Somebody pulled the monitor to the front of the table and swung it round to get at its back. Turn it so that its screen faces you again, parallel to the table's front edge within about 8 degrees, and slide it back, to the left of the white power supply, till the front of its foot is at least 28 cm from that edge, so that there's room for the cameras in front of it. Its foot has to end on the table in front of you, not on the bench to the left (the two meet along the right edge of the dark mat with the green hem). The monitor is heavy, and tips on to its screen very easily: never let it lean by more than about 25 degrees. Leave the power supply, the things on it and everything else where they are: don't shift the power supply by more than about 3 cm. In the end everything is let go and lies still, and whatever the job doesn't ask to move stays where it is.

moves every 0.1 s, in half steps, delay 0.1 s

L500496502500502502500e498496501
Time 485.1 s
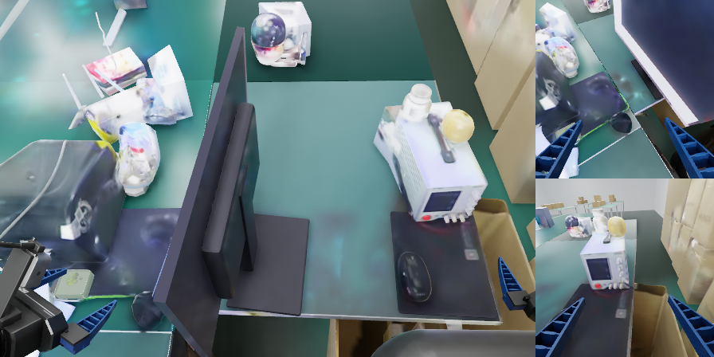C553 R610679336493524597600503507101e613635207 L427654317542560568586499448101e442614224

L496482507500508508500e488486506
L492462515502514519500e479470512
L493444523502522527500e469456517
L496430528502528533500e464440524
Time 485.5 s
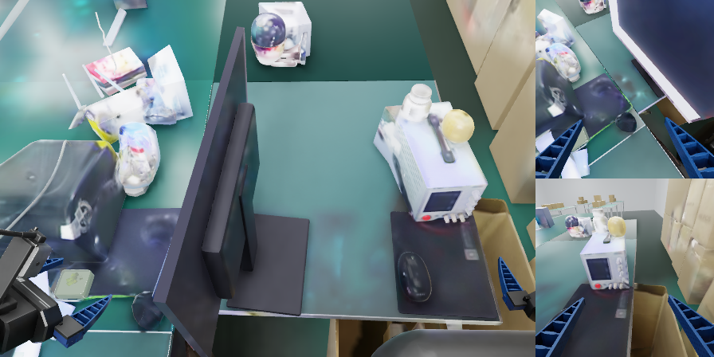C553 R610679336493524597600503507101e613635207 L426651319542562566583504444101e440611225

L502418533503536540500e460428532
L511414540502542544500e462418540
L526410545499546547500e464408549
L541412544499550549500e472402557
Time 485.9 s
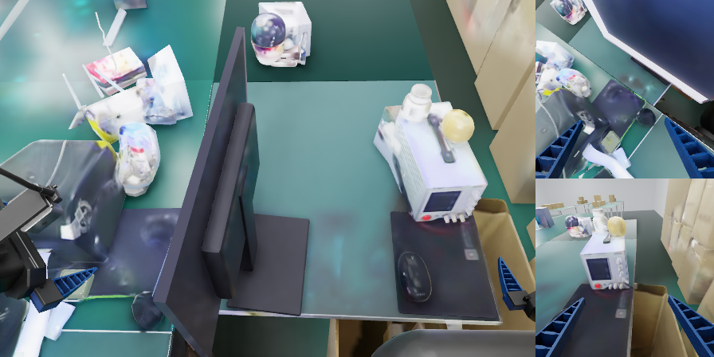C553 R610679336493524597600503507101e613635207 L427632327538574556557529423101e431594234

L556416544498554551500e482398561
L566426542495556550500e492398570
L577436538493558548500e503400575
L585448532493558546500e513404575
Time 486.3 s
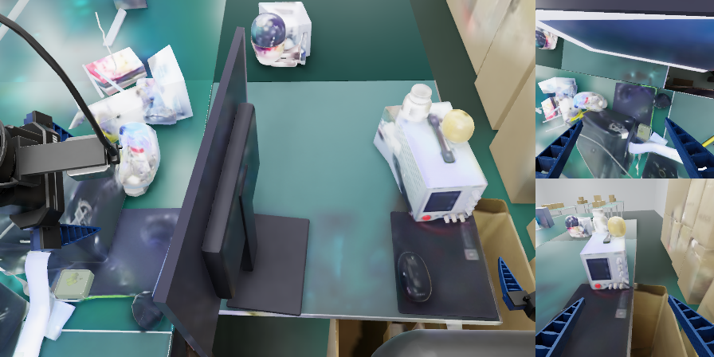C553 R610679336493524597600503507101e613635207 L439615336528587541510540409101e428573247

L589462525492558545500e524412573
L586474518490556543500e530420573
L582482511489552537500e536430568
L577494504488546532500e539444562
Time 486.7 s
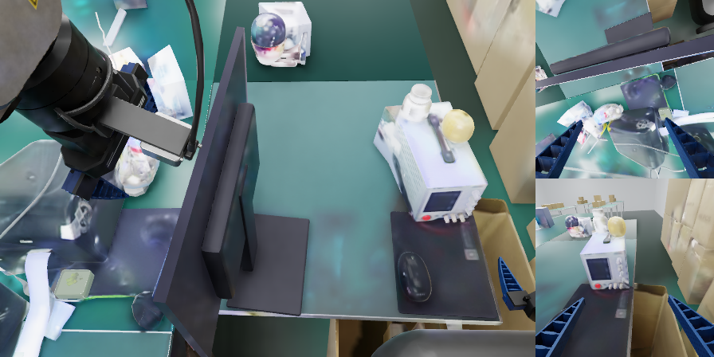C553 R610679336493524597600503507101e613635207 L457607341513595527460530413101e433556262

L566500501489540528500e539452554
L554500498491532522500e535462543
L538500496494522517500e526474531
L521502497496514509500e514486518
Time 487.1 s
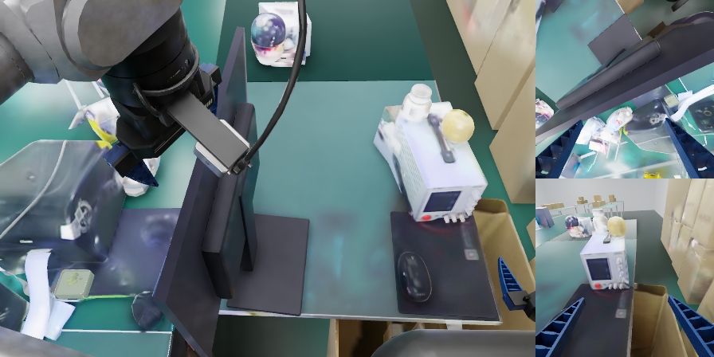C553 R610679336493524597600503507101e613635207 L469607341502598519436516425101e439547272

L508502500497506503500e506496508
hold
hold
hold
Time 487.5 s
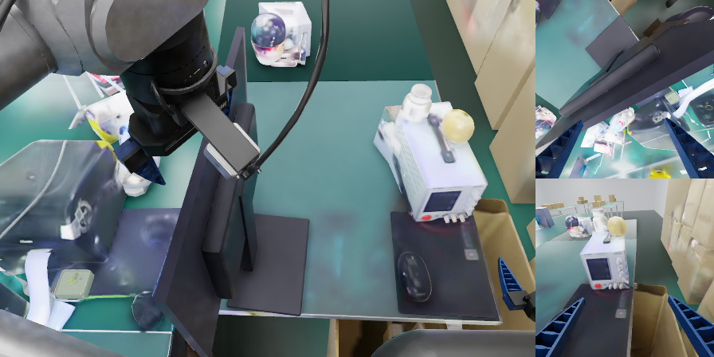C553 R610679336493524597600503507101e613635207 L472607341499599517431512429101e441545274

hold
L500512500
L500524500
L500532500496500499500
L500532500
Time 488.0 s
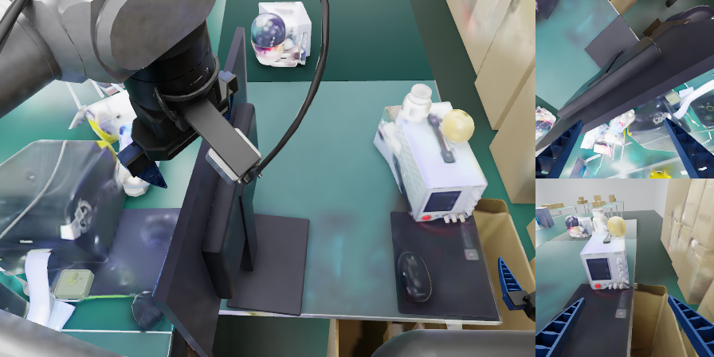C553 R610679336493524597600503507101e613635207 L472610341499599517431511429101e441546274

L500530502496500499500
L500520500
L500520500
L501526502498500500500e507490504
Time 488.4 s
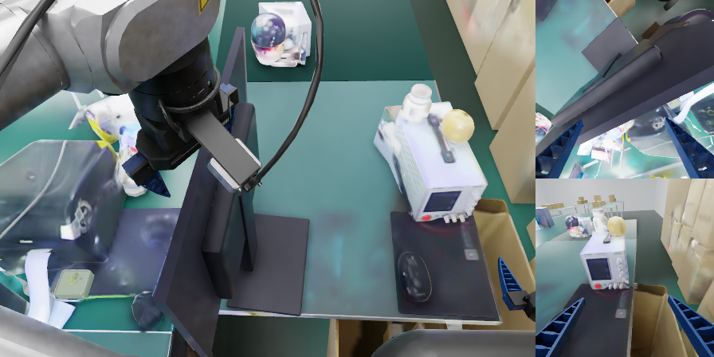C553 R610679336493524597600503507101e613635207 L472615342500599515431510428101e441546275

L500532500496500499500e509490506
L500526502496500499500
L501528502
L501530502496500499500
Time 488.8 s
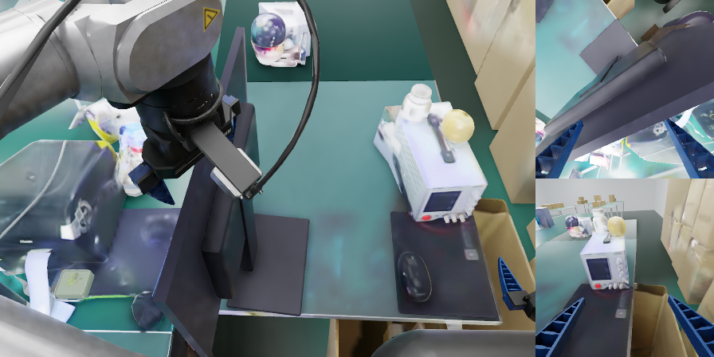C553 R610679336493524597600503507101e613635207 L472620342500599512431509428101e442545276

L500524500
L500524500498496500500
L500528502498492500500
L500532500496490499500
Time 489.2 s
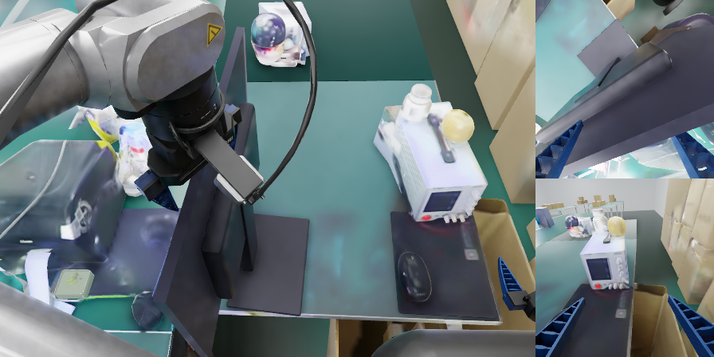C553 R610679336493524597600503507101e613635207 L472625343501599511432509427101e443545278

L500524500496492499500
L500512500498486500500
L500504500499476498500
L500502500499474498500
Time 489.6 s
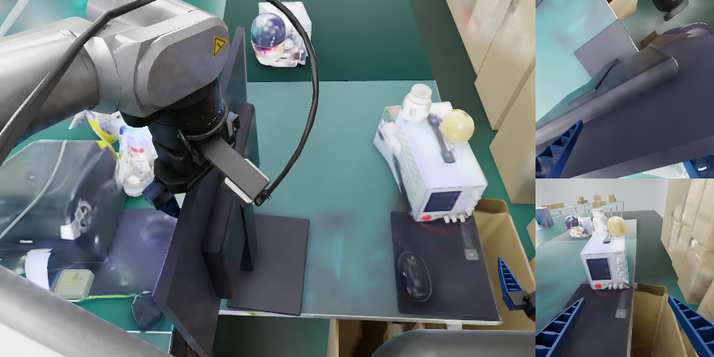C553 R610679336493524597600503507101e613635207 L473629343500600509440507420101e444545280

L500502502500474498500
L501500506500478498500
L500498510500482498500e512486503
L501500515500484498500e515484508
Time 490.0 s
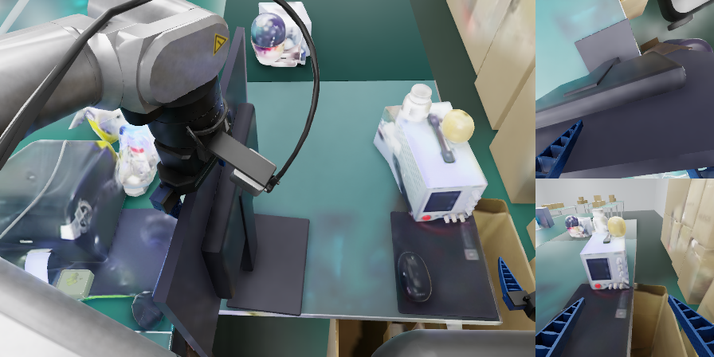C553 R610679336493524597600503507101e613635207 L473630343500600508455507411101e445545281

L497498520502484499500
L497498520502484499500
L500500518503482497500
L503500515503480497500
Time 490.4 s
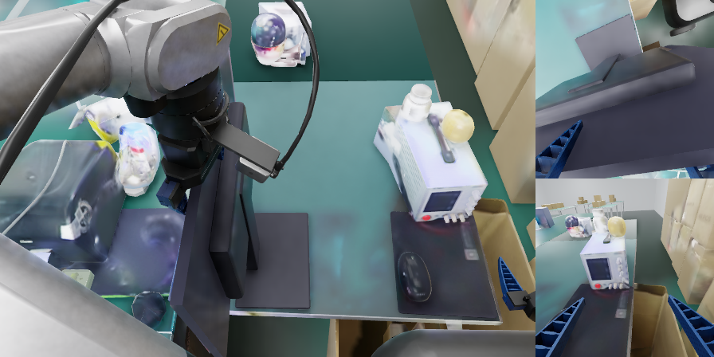C553 R610679336493524597600503507101e613635207 L473629346501600508465508407102e448543283

L506502512500478498500
L515500514500476498500
L522500513500474498500
L523500516501476496500
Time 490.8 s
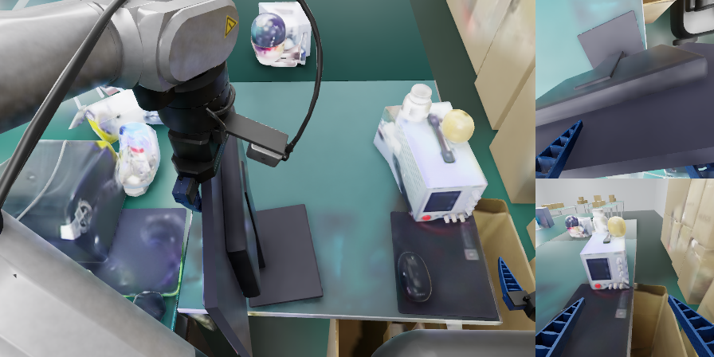C553 R610679336493524597600503507101e613635207 L475629348501600508481508402102e450542285

L523500516501474496500
L521500517500472498500
L520500519500474498500
L511502513500484498500
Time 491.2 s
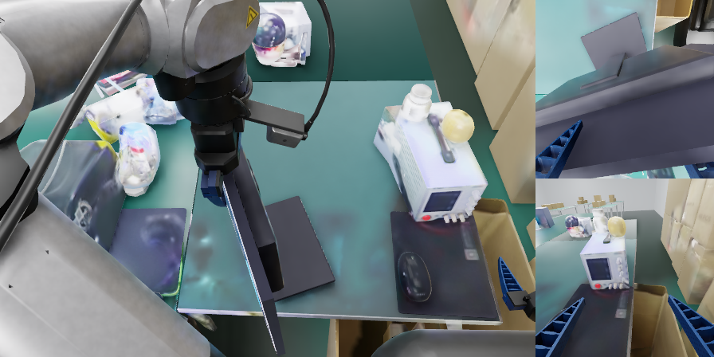C553 R610679336493524597600503507101e613635207 L480629350501600508500508400102e455540289

L509502514502484499500
L513500515500480498500
L509500514500482498500
L507502514500482498500
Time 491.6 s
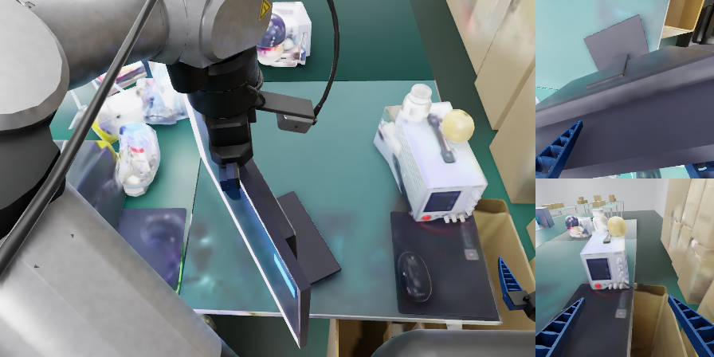C553 R610679336493524597600503507101e613635207 L483629352501600508511508401102e458539292

L507502514500480498500
L507500516500482498500
L502500511500488498500
L502500511502488499500
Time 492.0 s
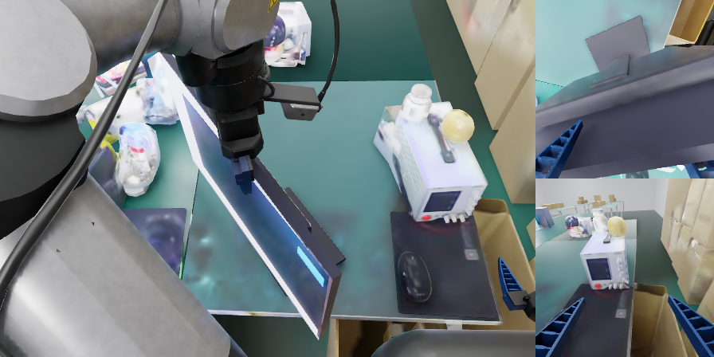C553 R610679336493524597600503507101e613635207 L486629355502600508523507403102e460539294

L504502509500486498500
L504502511500484498500
L500502510500486500500
L500502508500490500500
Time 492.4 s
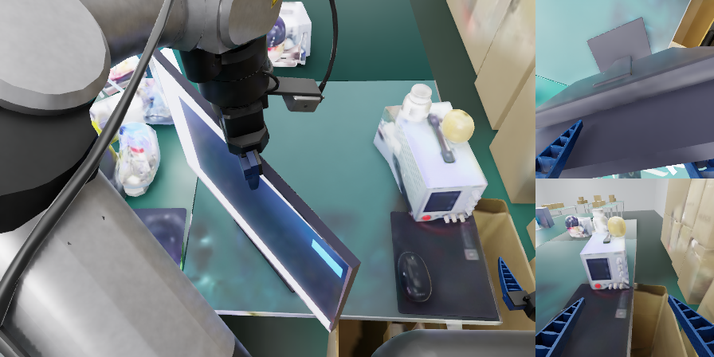C553 R610679336493524597600503507101e613635207 L487629356503600509530507405102e462539295

L498502508500490500500
L498502510500488500500
L498502510500486500500
L498502510500486500500
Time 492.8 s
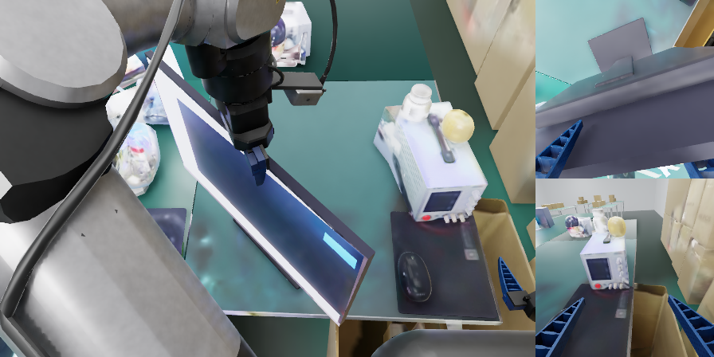C553 R610679336493524597600503507101e613635207 L488629358502600508537507407102e464539296

L498502510500488498500
L496502507500492500500
L496502507500490500500
L498502508500486500500
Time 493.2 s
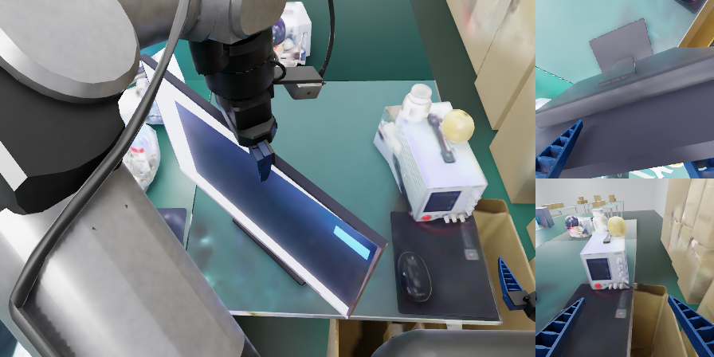C553 R610679336493524597600503507101e613635207 L489629359502600509542507410102e465539297

L498502510500486500500
L498502510500488500500
L495502505500492500500
L493502503
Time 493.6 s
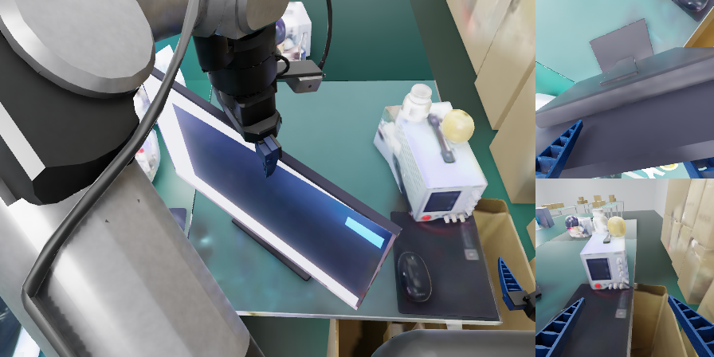C553 R610679336493524597600503507101e613635207 L490629360502600509549506413102e466539298

L492502500
L492502500
L492502500
L494502501
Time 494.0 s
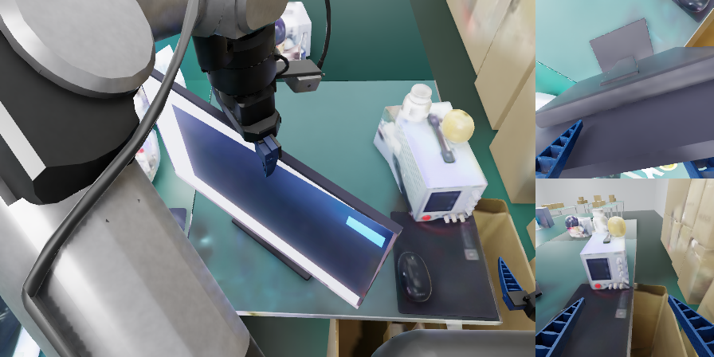C553 R610679336493524597600503507101e613635207 L489629360502600509550506413102e466539298

hold
hold
hold
L499502504500492498500
L501504506499482496500
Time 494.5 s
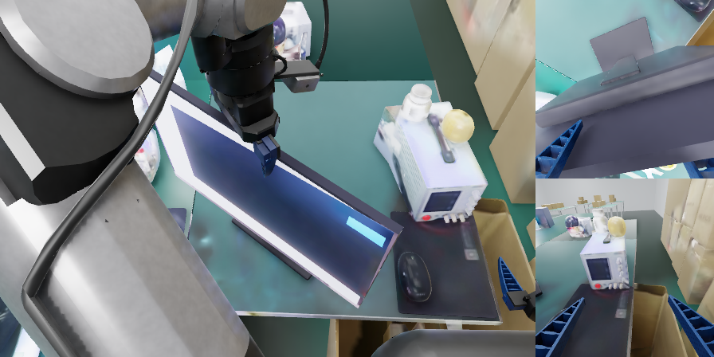C553 R610679336493524597600503507101e613635207 L489629361502600509551506414102e466540298

L501504513499476496500
L503502515499476498500
L503502515498474500500
L503500515500474500500
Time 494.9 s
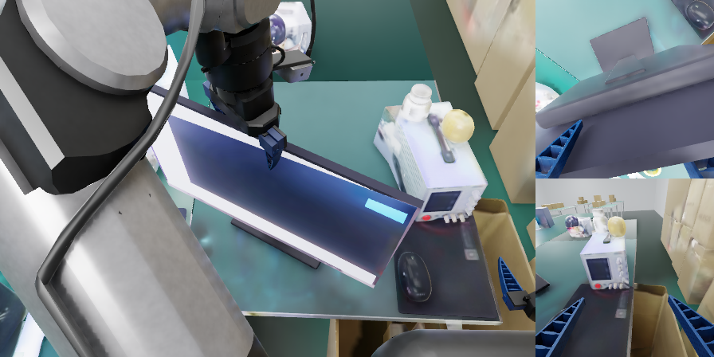C553 R610679336493524597600503507101e613635207 L489629363503600509565504424102e468540300

L501500515500474498500
L499500514499476498500
L497500514499476498500
L497500514499474498500
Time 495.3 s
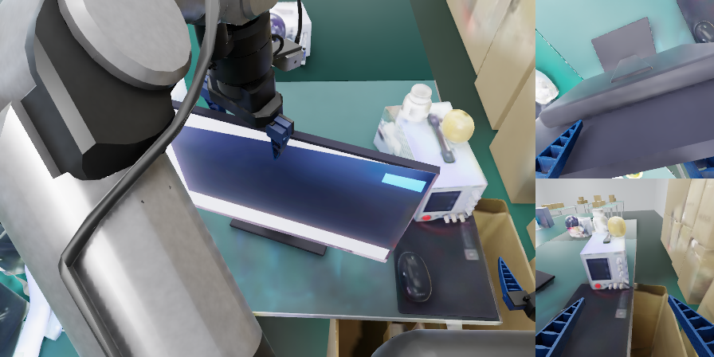C553 R610679336493524597600503507101e613635207 L489629366503600509578503438102e471541302

L495500511499474498500
L496500509500474500500
L496500509500474500500
L496500509500474498500
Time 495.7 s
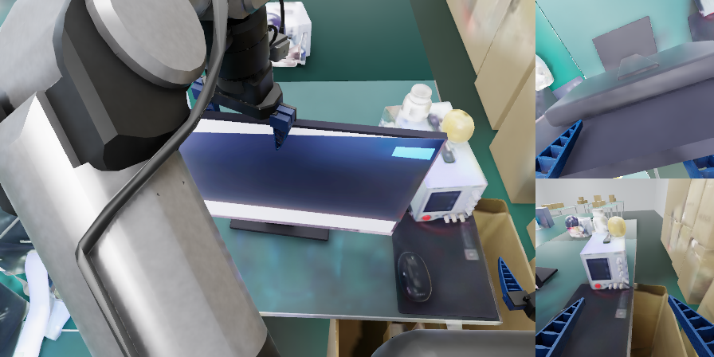C553 R610679336493524597600503507101e613635207 L488629369503600509589502455102e472542304

L494500509499474498500
L492500506499476498500
L497500503500486500500
L498500501498484500500
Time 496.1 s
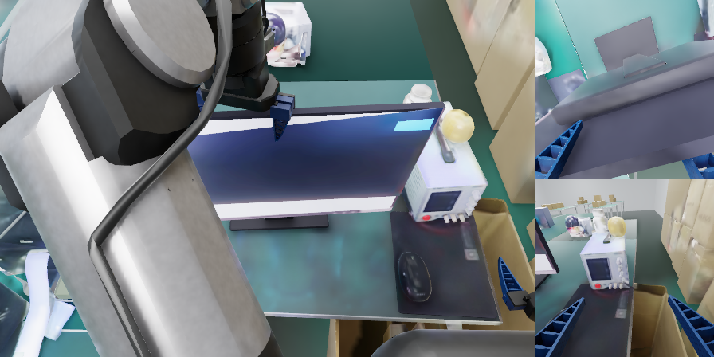C553 R610679336493524597600503507101e613635207 L487629371503600509596500471102e473543305

L498498501499478498500
L495500503500474498500e492506500
L495498503500476498500
L498500500499476496500
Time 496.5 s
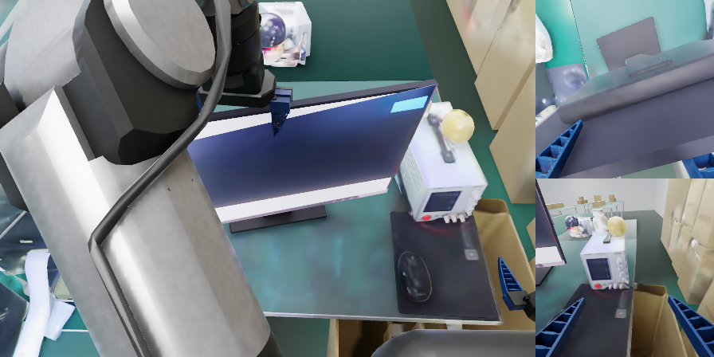C553 R610679336493524597600503507101e613635207 L486629372502599510599499487102e473543305

L496500499499474498500
L492500498499474498500
L495498497499476498500
L497498497499476498500
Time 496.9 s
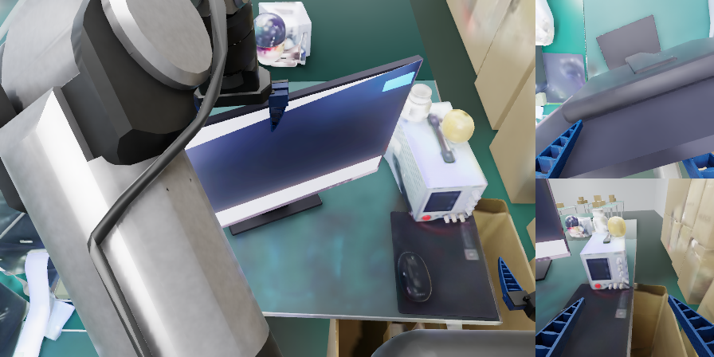C553 R610679336493524597600503507101e613635207 L485629372502600510600497504102e472544305

L497498495499474498500
L497498493499474498500
L497498493499476498500
L497498493499478498500
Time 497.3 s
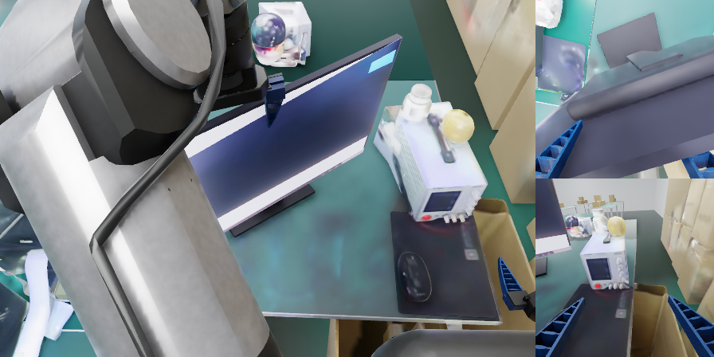C553 R610679336493524597600503507101e613635207 L484629371502600509597496523102e472543304

L499498494499480498500
L501498494498490500500
L503498495
L503498495
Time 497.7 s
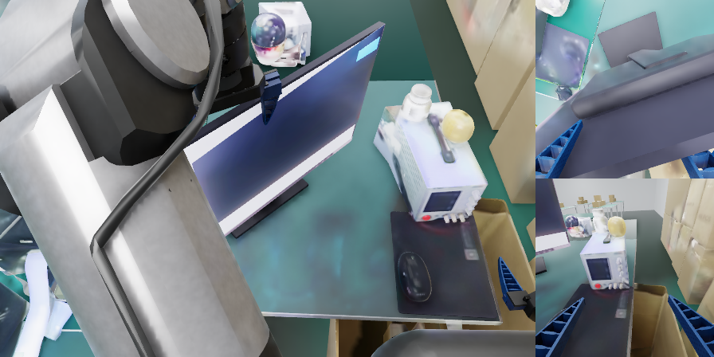C553 R610679336493524597600503507101e613635207 L483629371502600509593494536102e472542304

L503498497
L505498497
L505498497
L504498499
L504498499
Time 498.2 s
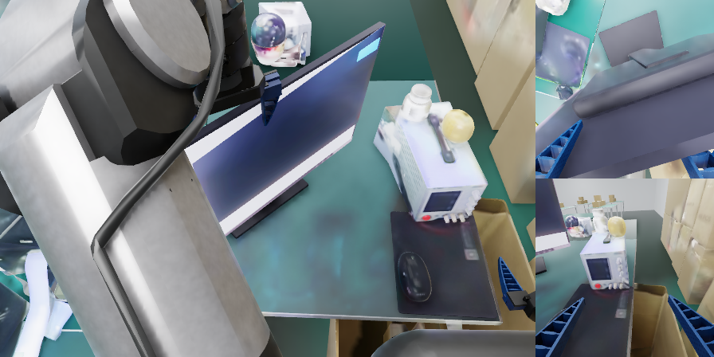C553 R610679336493524597600503507101e613635207 L483629370502600509593495537102e472542304

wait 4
L502500499502496499500
L503500495502492499500
L499500496500488498500
L497500497500486498500
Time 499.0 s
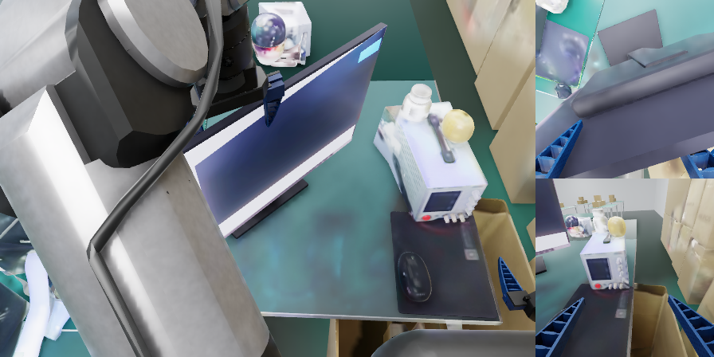C553 R610679336493524597600503507101e613635207 L484629369502600509593495537102e472541303

L489500504500494500500
L484500507500504500500
L485502511500508502500
L490502508
